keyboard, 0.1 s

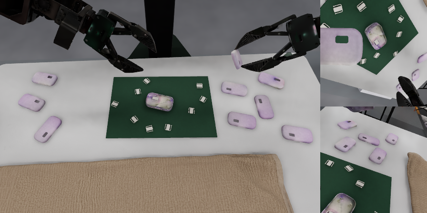R -32 398 351, 80 57 -19, -60 72 -34, 61. L 219 400 366, -80 60 5, -39 -57 73, 47. Camera 559, 0 88 47, 100 1 0

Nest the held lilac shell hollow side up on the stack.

R> a2 r4 w3 k1 q1 l2 L> a14 r3 w2 i1 j3 x10
